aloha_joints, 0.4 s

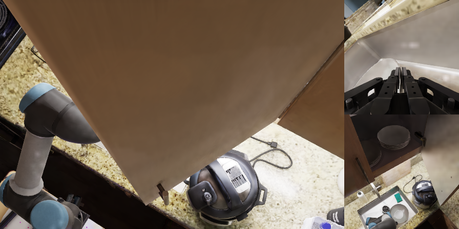R joints -184 -48 114 -102 -143 187, 383 -89 71, -54 -76 -36, -51 64 -58, 5. Camera 131 -411 1825, 26 15 -95, 51 -86 0
[-3.210, -0.840, 1.981, -1.782, -2.491, 3.268, 0.06]

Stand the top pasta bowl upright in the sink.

[-3.211, -0.828, 1.978, -1.792, -2.491, 3.267, 0.00]
